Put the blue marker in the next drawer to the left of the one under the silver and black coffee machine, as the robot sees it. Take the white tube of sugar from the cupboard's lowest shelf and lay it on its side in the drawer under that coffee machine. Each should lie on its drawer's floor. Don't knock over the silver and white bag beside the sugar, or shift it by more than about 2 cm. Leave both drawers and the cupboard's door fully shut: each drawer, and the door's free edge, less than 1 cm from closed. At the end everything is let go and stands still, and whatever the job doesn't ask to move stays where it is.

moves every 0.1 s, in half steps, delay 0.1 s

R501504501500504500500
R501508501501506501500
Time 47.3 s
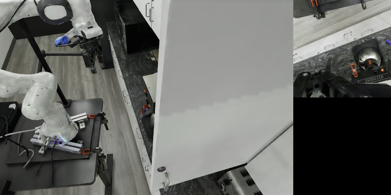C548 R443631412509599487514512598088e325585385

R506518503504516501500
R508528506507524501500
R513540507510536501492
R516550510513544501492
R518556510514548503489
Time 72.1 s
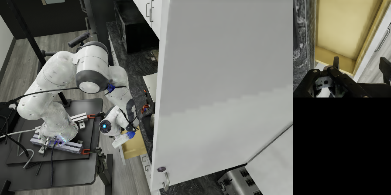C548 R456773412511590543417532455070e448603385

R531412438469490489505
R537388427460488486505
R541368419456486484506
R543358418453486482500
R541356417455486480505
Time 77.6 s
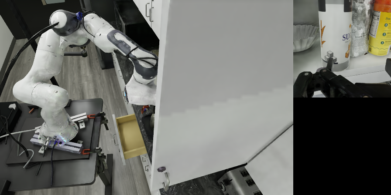C548 R567639378599511506506499400086e415597441

R503496500
hold
hold
hold
hold
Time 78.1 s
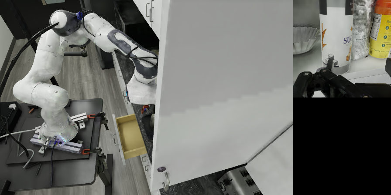C548 R568638378599511506506499400086e415596440

hold
hold
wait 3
R507500507500496500500
R513500513500492500500
R530500524500484500500
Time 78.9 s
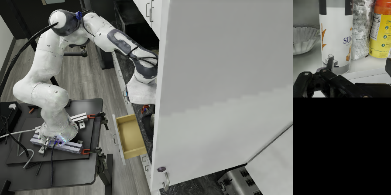C548 R568638378599511506506500400086e416596439

R545500534501476499500
R558502538501470499500e547488451
R565502540500468500500e552488442
R568500534501472501500
R568496531503478500500
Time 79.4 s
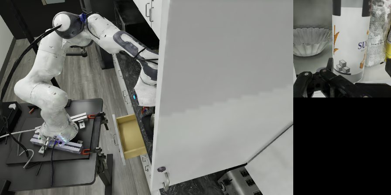C548 R577638385598510518519499402086e421596435

R565502528501486501500
R564512527500490503500e545518469
R562522526500492506500e545522472
R562528520499496507500
R551528511499498507500
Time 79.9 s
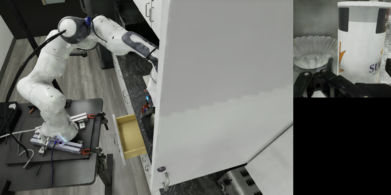C548 R588634390596507526526500403086e428596428

R540532506499498507500
R525540503497498508500e525520492
R517548500499500510500e520518494
R510552499497500511500
R506550500499498510500
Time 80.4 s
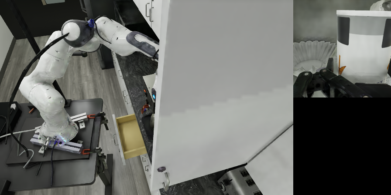C548 R594632391596505526526500403086e431597425

R503546500497498508460
R500546500497498508460
R501540499497498508460
R500534500499498507460
R500534500499500507460
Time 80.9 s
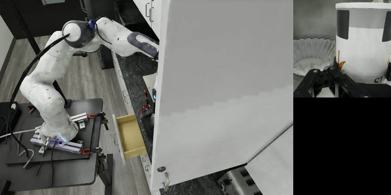C548 R594634391596507526526500403070e432597425

R500534500500500506460
R500534500500500506460
R500534500500500506490
R500534500500500506490
R500534500500500506490
R500534500500500506490
R497530500500500506490
R494526500500500506490
R484518496500500506490
R473510493500500506490
R453508487500500506490e466460489
R432504483e451442484
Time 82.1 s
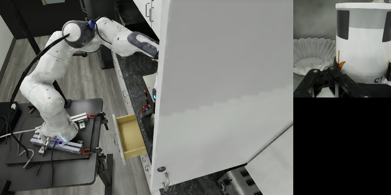C548 R594634391596508526526499404070e431597424

R412504477
R398504474
R390504472
R393504472e419416456
R405502476e428424450
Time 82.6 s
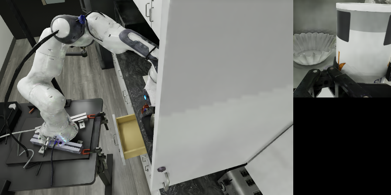C548 R583635386596511525525499403070e425589422

R415500477
R425496481
R435494483504496496490
R445488487504496496490
R453484490504496496490
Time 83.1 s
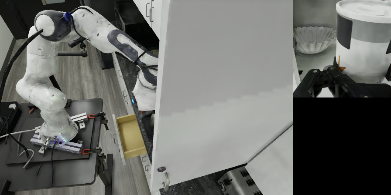C548 R572637382596513525525499403070e417581417

R463476491504496493490
R469466494507498490490
R472462491507498490490
R472460491507498490490
R475460491507498490490
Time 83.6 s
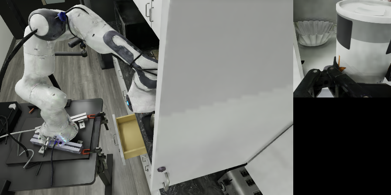C548 R567640380596515525525498403070e414578415

R480460494507498490490e472474463
R484462496507498490490e477476466
R487462496507498490490
R490462496507498490490
R492464497507498490490
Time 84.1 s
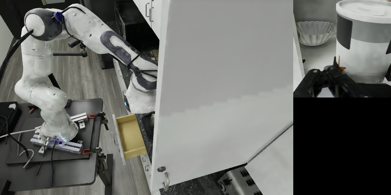C548 R566639380596514525526499403070e412577413

R493466499506498492490
R494476497504498493490
R496486499
R499496501
hold
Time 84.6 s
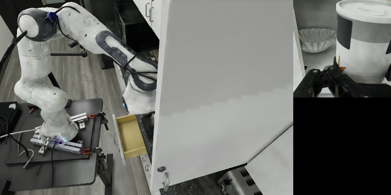C548 R564635379596510526526500404070e410574410

R503502503
R504502501
R504502499
R504502499
R504500499
R496506496500502503490
R487512496500502506490
R465528493504502513490
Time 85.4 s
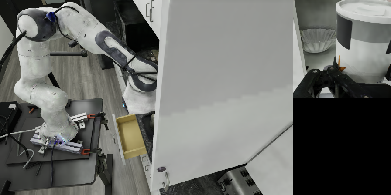C548 R564635380596510527527500404070e409574409

R443542494507504518490
R425552493511504525490
R414556496514502528490
R414556496517502528490e436464433
R412560494518502530490e445478470
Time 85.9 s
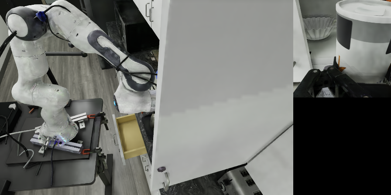C548 R554641378595519524524504403070e403571407

R415566494518502530490
R417564496516502530490
R441540497508502523490
R441530497507504521490
R436526496507504521490
